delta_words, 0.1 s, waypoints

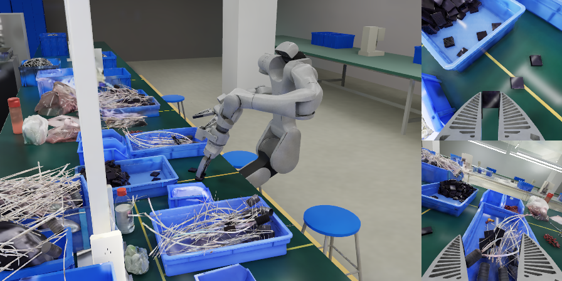R -66 649 2058, -88 39 -29, -41 -30 86, 118. L -44 742 1613, -37 91 17, 42 0 91, 36. Camera 821, 0 34 94, 100 0 0

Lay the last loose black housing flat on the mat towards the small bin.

L right 23 down 30 near 2 cw 1 close 6
